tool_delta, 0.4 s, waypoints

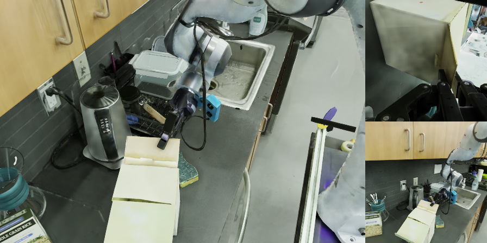R -55 622 555, -44 44 -79, -5 -88 -47, 12. Camera 801, 0 69 72, 100 0 0

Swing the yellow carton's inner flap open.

R502502499500499501513
